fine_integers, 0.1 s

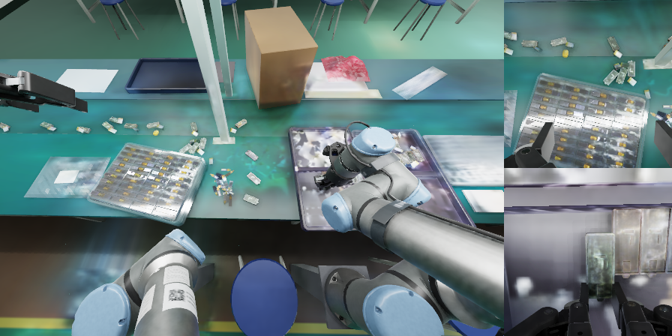R 354 -287 19, 0 0 -100, 3 -100 0, 22. L 374 374 408, 48 2 -88, 1 -100 -2, 88. Camera 125 0 640, 45 1 -89, 1 -100 0
35396,-28659,1928,31393,448,-50,2213,37368,37414,40821,-30263,-139,-7667,8753

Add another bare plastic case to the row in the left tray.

35073,-28683,1740,31384,477,-72,3713,37369,37415,40823,-30263,-139,-7667,8760
